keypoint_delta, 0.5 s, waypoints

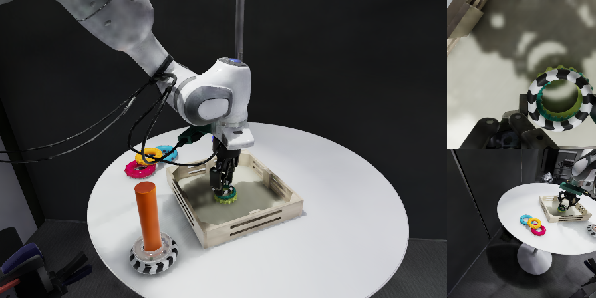R 4 487 671, -6 100 5, 43 -2 90, 60. Camera 533, 0 48 88, 100 -1 0

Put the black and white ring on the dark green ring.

R506507510521499529486502456
